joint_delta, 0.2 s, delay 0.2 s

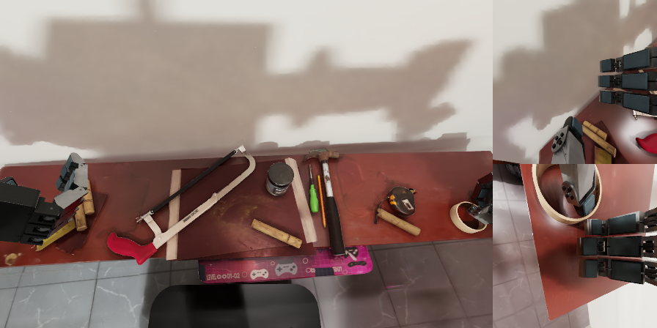R joints 136 -50 -142 51 20 -79 52, 501 -713 -7, -10 0 -100, -72 69 7, 0, tips -113 -75 122, -89 -86 114, -57 -91 108, -35 -109 101. L joints -78 -53 -144 110 -93 -122 -42, 457 408 239, 89 27 -37, 27 -96 -5, 65, tips -111 58 136, -123 131 137, -98 149 137, -75 170 129. Torso joints 11. Base. Camera 226 23 734, 49 -6 -87, -1 -100 6

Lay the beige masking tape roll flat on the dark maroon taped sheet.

R503500500508497498501500m501501499r501501499 L500500500500500500500499t500500500i500500500m500500500r500500500 B500500500
